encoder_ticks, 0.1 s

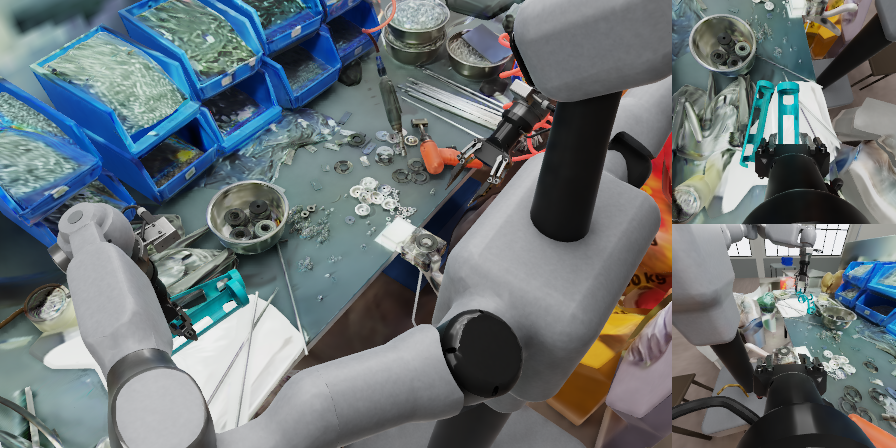R joints -44 -34 -29 123 62 32 -48, 226 -239 133, 14 81 -57, 99 -17 0, 59. L joints 129 30 -92 -87 -26 12 83, 453 315 99, -13 -18 -97, -98 18 10, 52. Camera -71 542 1016, 39 -49 -78, -78 -62 0
1543,1661,1715,3449,2756,2414,1497,59,3519,2394,1002,1063,1753,2179,2994,52

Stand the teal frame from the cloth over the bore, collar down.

1543,1661,1715,3449,2756,2414,1497,60,3478,2354,990,959,1810,2189,2942,20
